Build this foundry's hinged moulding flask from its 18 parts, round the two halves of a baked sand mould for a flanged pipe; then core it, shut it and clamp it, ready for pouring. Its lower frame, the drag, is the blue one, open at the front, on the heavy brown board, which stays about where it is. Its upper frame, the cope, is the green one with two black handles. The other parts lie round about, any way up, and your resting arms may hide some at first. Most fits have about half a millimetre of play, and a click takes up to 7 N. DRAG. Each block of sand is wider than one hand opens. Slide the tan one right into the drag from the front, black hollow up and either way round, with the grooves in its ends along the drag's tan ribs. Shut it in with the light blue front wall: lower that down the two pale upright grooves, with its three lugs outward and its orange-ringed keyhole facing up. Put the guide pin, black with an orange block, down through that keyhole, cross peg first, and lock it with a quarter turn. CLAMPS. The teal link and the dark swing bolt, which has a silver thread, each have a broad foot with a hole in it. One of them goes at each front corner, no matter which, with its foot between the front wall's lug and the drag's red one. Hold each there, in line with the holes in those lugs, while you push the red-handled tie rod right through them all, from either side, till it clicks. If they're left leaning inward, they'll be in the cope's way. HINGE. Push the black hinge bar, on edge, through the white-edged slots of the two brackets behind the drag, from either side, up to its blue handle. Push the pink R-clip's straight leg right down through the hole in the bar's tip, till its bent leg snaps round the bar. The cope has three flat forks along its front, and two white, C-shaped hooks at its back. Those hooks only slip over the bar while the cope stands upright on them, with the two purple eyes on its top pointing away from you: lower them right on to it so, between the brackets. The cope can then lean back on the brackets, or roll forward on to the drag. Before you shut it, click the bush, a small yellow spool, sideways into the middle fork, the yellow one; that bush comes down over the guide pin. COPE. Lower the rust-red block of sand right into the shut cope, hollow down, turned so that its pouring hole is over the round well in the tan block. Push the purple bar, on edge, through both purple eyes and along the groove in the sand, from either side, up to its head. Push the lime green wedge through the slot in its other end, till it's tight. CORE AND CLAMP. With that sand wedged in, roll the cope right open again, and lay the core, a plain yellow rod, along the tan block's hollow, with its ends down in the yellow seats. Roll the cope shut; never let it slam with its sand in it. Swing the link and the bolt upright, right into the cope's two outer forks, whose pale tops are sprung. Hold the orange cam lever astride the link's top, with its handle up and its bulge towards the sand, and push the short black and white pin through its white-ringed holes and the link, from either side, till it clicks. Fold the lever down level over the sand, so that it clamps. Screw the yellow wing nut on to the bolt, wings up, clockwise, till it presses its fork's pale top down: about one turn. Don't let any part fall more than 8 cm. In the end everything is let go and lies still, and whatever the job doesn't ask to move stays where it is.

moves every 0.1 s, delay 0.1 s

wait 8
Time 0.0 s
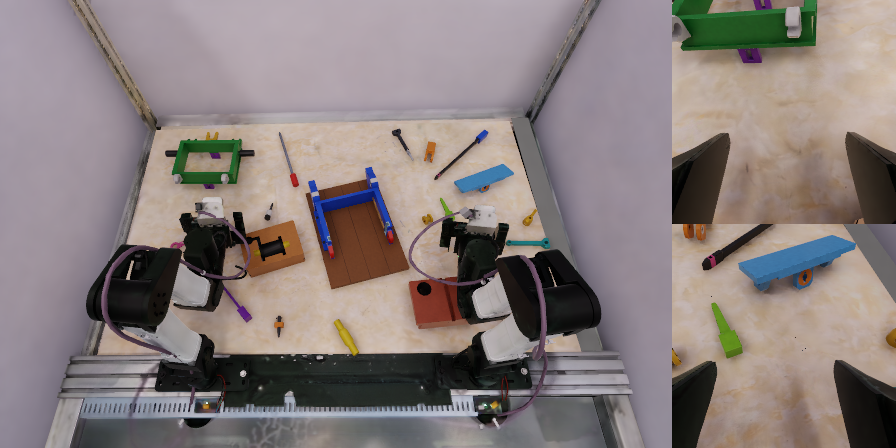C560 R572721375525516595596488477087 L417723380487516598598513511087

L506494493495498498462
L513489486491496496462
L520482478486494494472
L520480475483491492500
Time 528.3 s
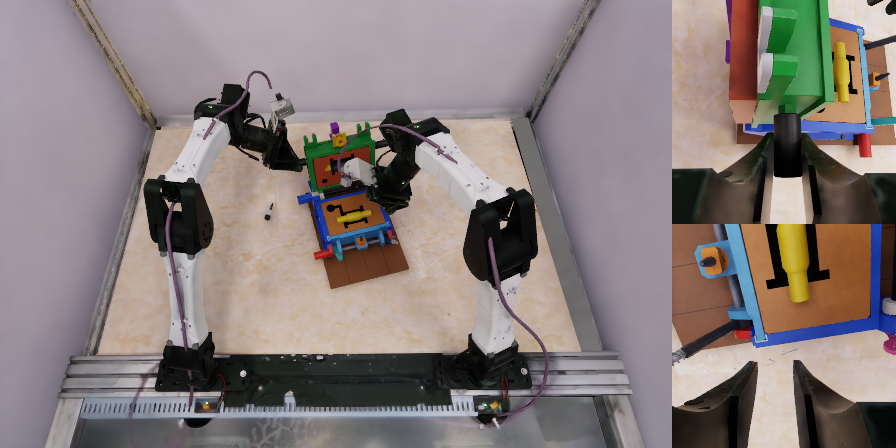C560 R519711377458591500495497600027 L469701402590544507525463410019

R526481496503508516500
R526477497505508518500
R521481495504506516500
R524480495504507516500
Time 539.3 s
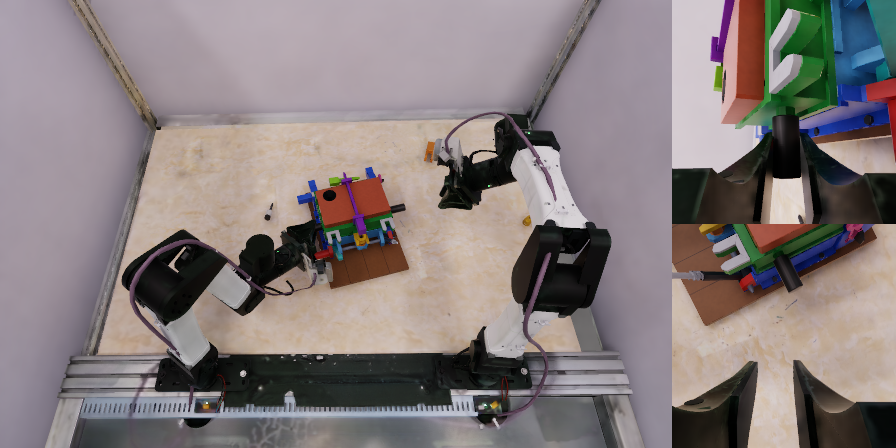C560 R547697374428566519524499597027 L477721370575516564510593465019

hold
L500500500500500500521
L500500500500500500521
L501500500500500500516
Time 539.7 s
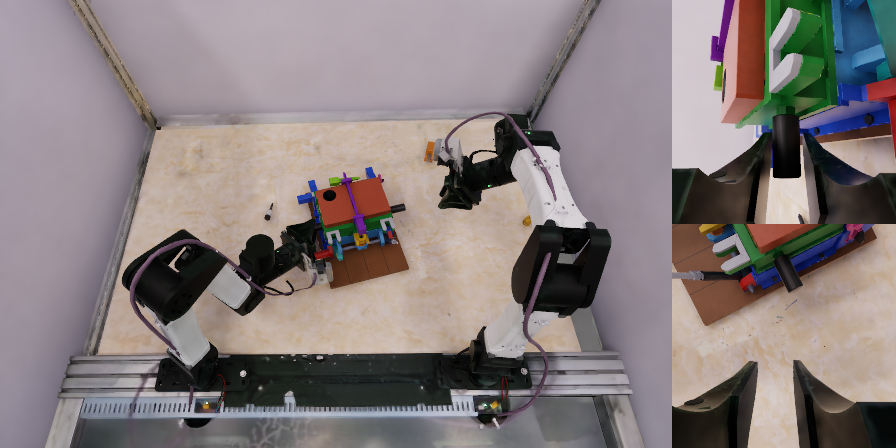C560 R547697374428566519524499597027 L477721370575516564510593465031

hold
hold
hold
hold
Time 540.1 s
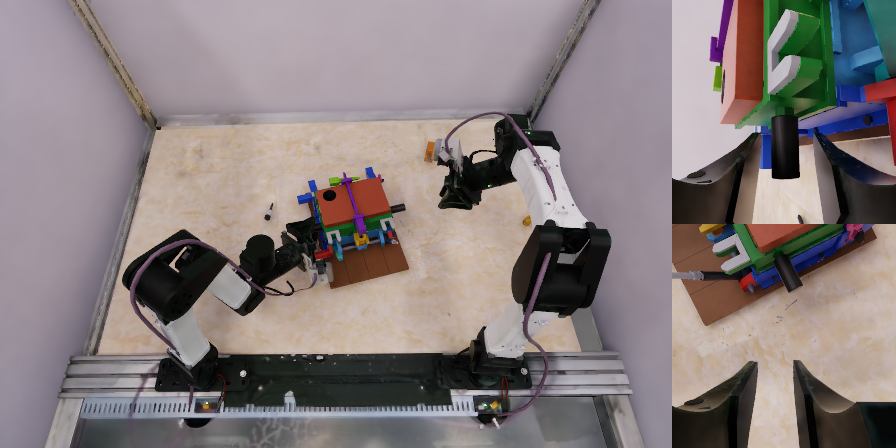C560 R547697374428566519524499597027 L478721370575516564510593465039

L494498497
L489497493
L485496489
L485491490
L487488492
L490489494
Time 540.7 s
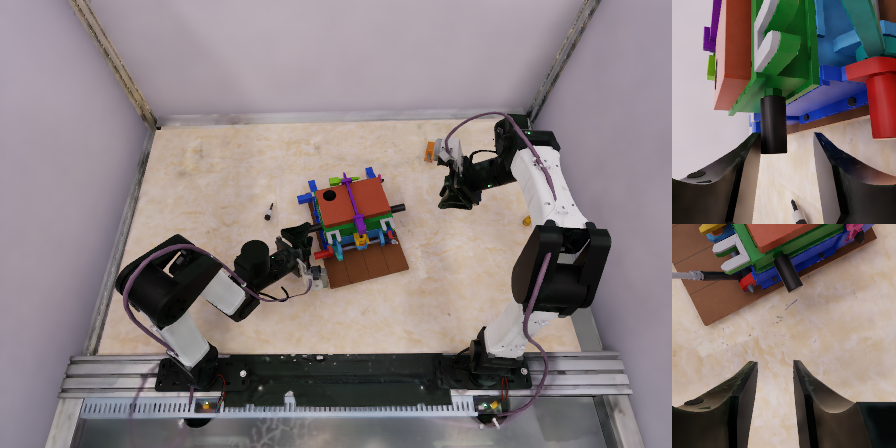C560 R547697374428566519524498597027 L473722366574517565509593464039

L492491494
L492493494
L492494493
L492496493
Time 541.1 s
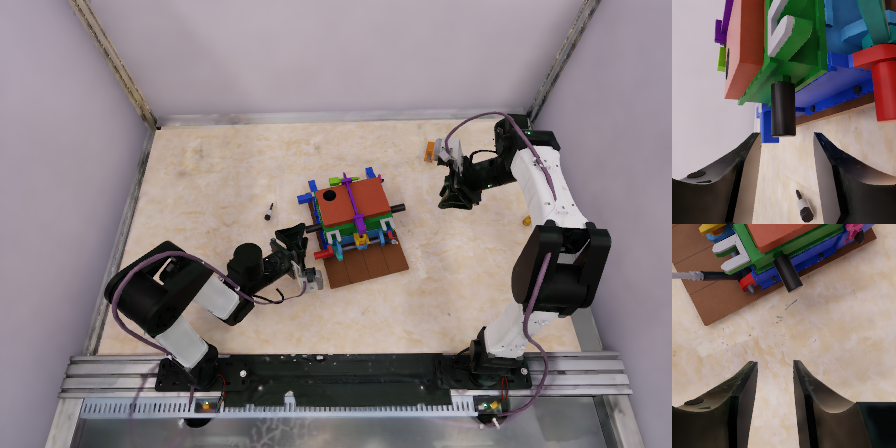C560 R547697374428566519524498597027 L471720364574516565510593465039

L495496495
L497498497
L498500498
L498501498
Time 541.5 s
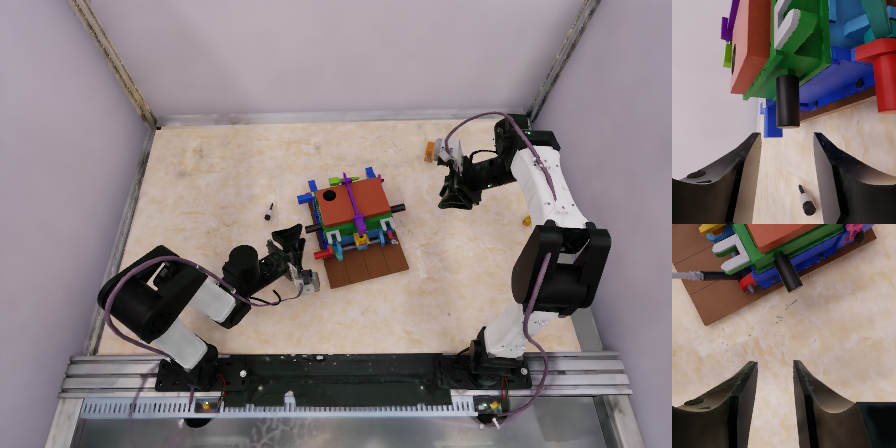C560 R547697374428566519524498597027 L470719363574515565511594466039

L498501498
L498501498
L498500499
L500500499
hold
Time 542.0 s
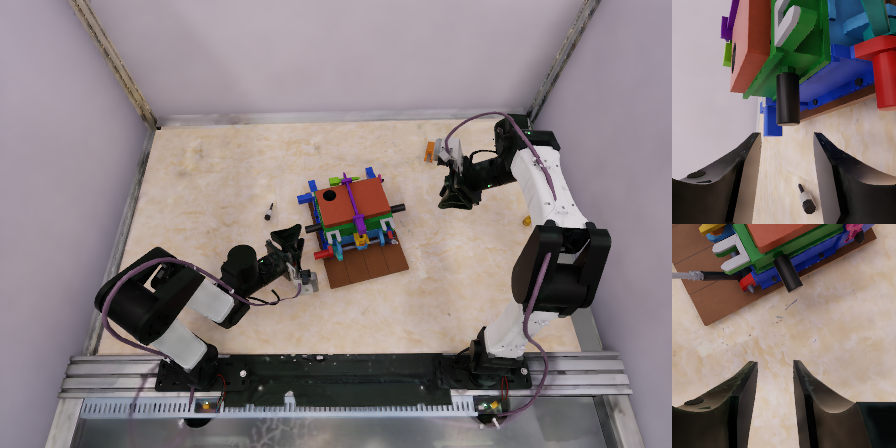C560 R547697374428566519524498597027 L470719363575515565511593466039

L500502499
hold
hold
hold
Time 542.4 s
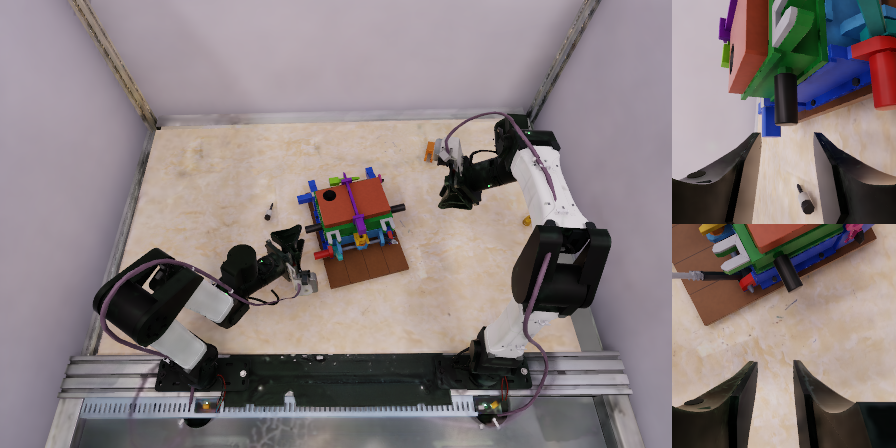C560 R547697374428566519524498597027 L470719363575516564510593465039

R490506490500495499473
R480511480500489498473
R475515474500487497483
R469518466500483497500
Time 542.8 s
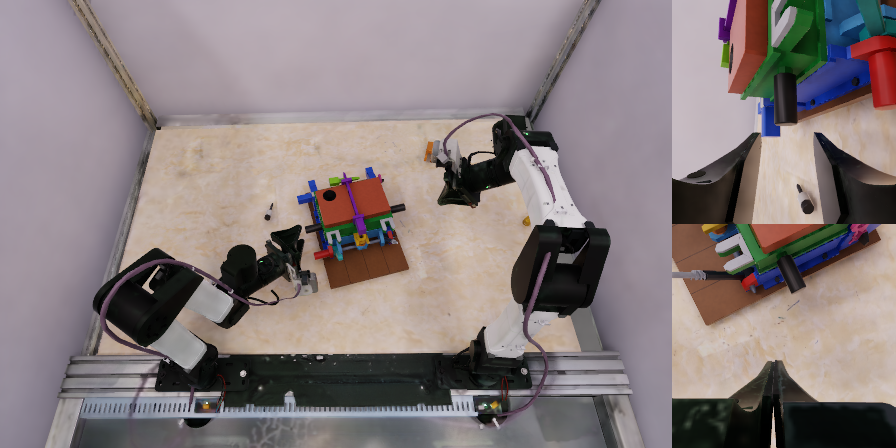C560 R545699373427567516521499598000 L470719363575516564510593465039

R469516464502482497500
R473512469503484497500
R474513470504484497500
R475514472504485497500
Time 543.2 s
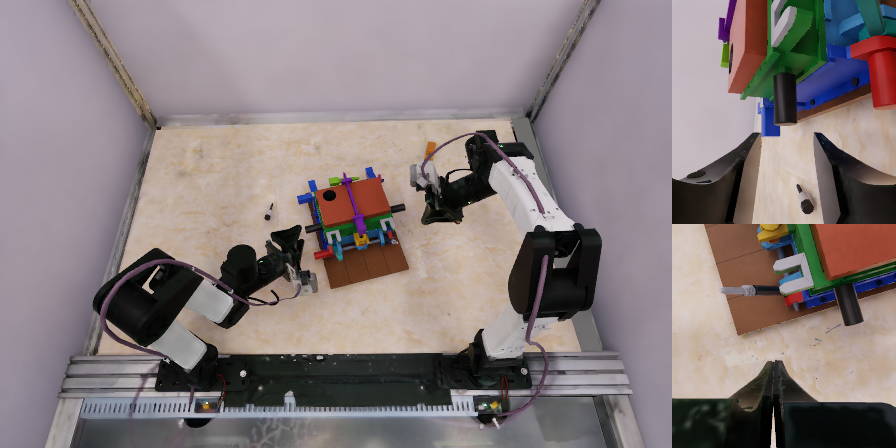C560 R536704363428569502504501600000 L470719363575516564510593465039

R481511478503488498500
R483509481503489498500
R485508483503490499500
R489508485503493499500
